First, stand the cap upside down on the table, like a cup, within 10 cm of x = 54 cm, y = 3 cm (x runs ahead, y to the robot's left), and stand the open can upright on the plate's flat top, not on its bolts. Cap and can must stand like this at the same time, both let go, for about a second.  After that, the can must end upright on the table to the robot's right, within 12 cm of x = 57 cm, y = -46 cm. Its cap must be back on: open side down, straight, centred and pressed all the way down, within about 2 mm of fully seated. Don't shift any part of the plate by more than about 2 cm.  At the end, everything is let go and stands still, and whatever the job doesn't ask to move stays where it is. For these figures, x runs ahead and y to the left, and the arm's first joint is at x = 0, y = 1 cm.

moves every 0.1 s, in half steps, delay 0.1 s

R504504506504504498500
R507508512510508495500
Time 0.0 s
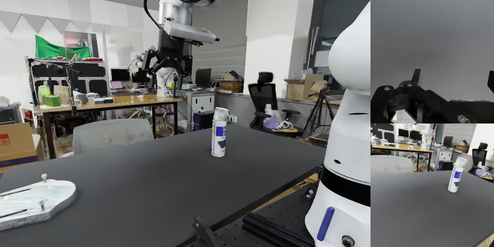C514 R484513403485598513415493449088e581412321

R518520531525520487500
R527530550539532482500
R538542566553542477500
R544548574562550473500
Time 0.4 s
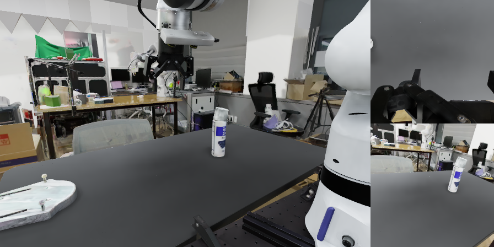C514 R487515408494596526410506457088e578412321

R546552581566552472500
R544552582568554472500
R543550586568556474500
R539544590568558474500
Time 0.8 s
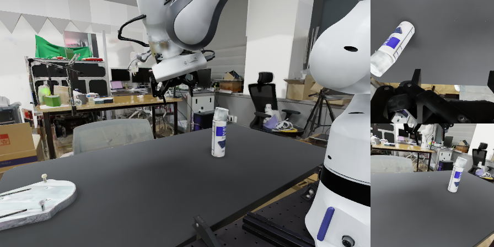C514 R496524418519581555406531487088e569413324

R529540596569558476500
R517546597567558478500
R513560595563558481500
R515576591561560479500
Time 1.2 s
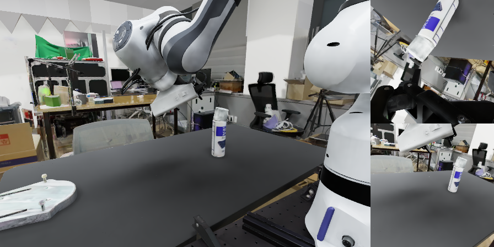C514 R506526430549549572414544528088e559417349

R521588587561560475500
R526586584564560471500
R526576580566560470500
R526564578566558468500
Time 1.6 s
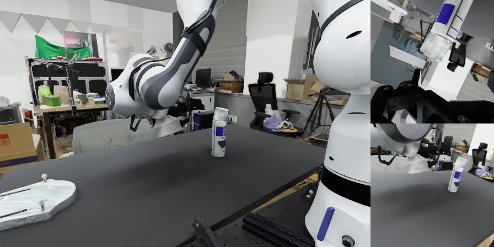C514 R512536443573519566433538563088e543437379

R520550569560552471500
R515540559553548475500
R506526542541536480500
R498516528531528486500
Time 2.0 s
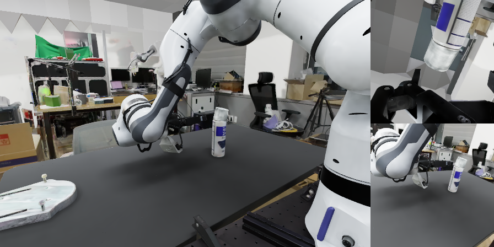C514 R518544453587492548455525586088e529462388

R491504514521518491500
R486496505512512495500
R486490501508506496500
R488488501506504496500
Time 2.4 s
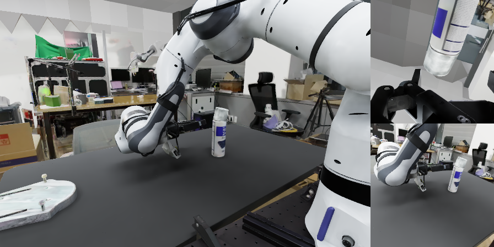C514 R519547455590484540463519591088e525473390

R492488500506504496500
R494488500504504496500
R496494500
hold
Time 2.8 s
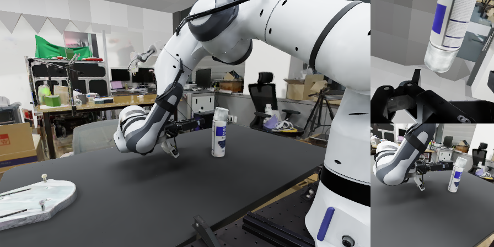C514 R518545455591483539464517592088e524474389

hold
hold
hold
hold
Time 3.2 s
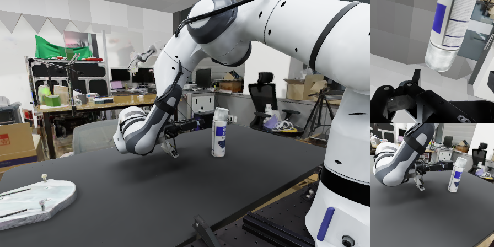C514 R517545455591482538465516592088e524475389

hold
hold
R510496503502498502500
R518494505506498502500
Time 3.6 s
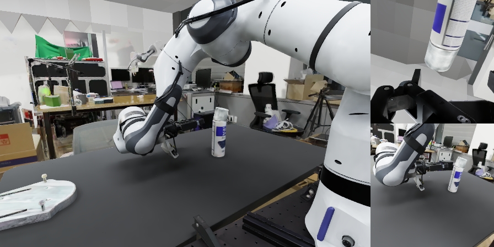C514 R517545455591482538465517592088e524475389

R542492510514496507500
R563488517522494509500
R587486523523494513500
R601486527523492515500
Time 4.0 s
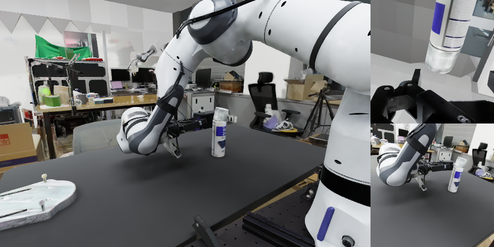C514 R521545457591480536465511593088e525474390

R603488530515492515500
R599490527509490513500
R583492523505490510500
R569496518504490508500
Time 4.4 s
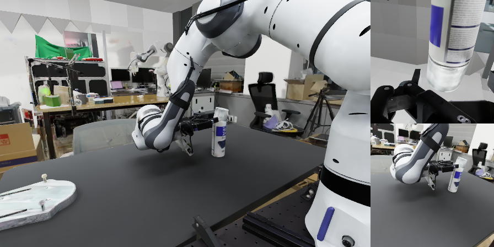C514 R534543461592480534465502594088e531469393

R549498513502490508500
R536498510502490508500
R524500505500490508500
R518500503500490508500
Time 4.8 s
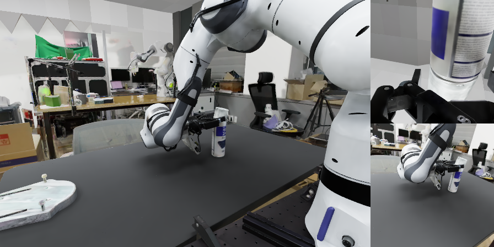C514 R540543463592480534465501594088e533466394

R514500503502490508500
R514500503502490508500
R514502505502490506500
R514502505500492506500
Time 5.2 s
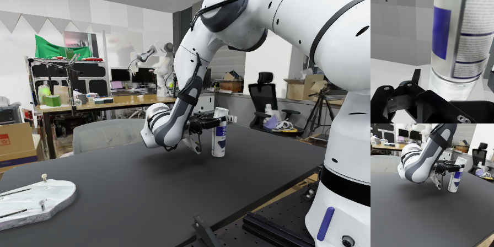C514 R541543463591480535464501593088e534465394

R514500501500494506460
R512502499500496504460
R508502496500496502460
R502504496498498500460
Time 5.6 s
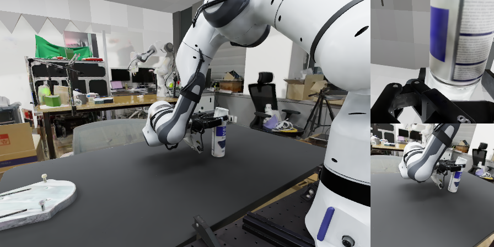C514 R542542464591482537462499592071e535463394

R498504496498498500460
R496504498500500500460
R496504500500500500460
R496504500500502500460
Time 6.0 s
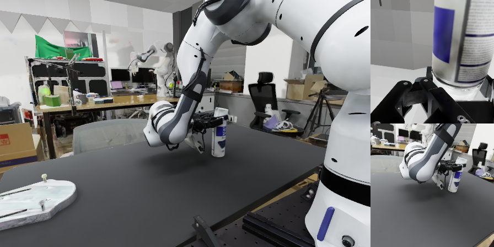C514 R543542464591482539461500592059e536461394

R496504500
R496504500
R496504500
R496504500
R496504500
R498504500
R498504500
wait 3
R500504498
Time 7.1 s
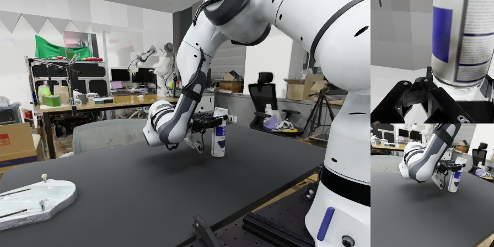C514 R542542464591483539461499592058e535462394

R500504496
R500502496
hold
hold
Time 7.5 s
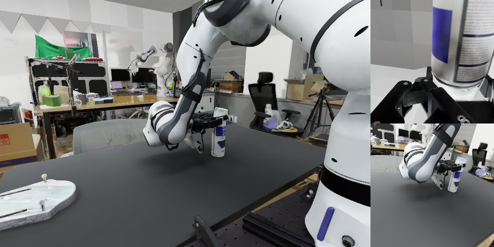C514 R543542464591482538461499592058e535462394

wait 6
R500490498
R500476498
R500436498
R498398498496500500490
R486388499468500490490
R478392499441500481490
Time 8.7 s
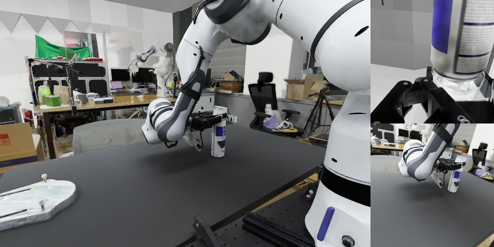C514 R541539464591483537463502593058e536460393

R472414496419498474490
R472438496409498471490
R472456496403496471490
R474462499401498471490
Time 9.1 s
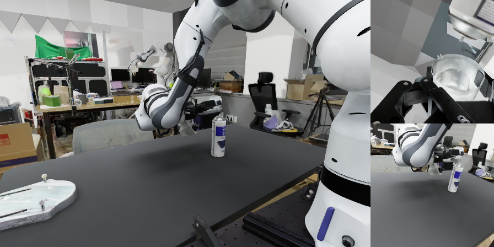C514 R535530464591488541467543584058e537453389

R474462501401498471490
R472460502401498471490
R470460504401498471490
R468462504401498471490
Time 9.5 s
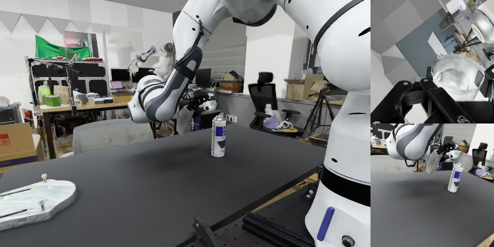C514 R529529463590497544478583551058e537449387

R466476506401496471490
R466490508403494471490
R465516510404490469490
R463538510406486469490
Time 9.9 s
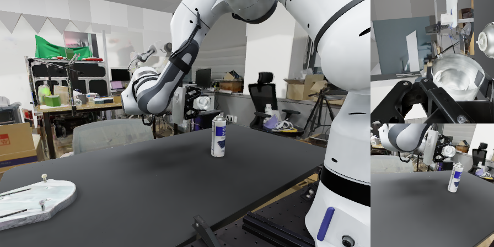C514 R523529463590506544493600501058e537448386

R461562510406480469490
R459578510408478469490
R459586512408476467490
R459586512408476467490
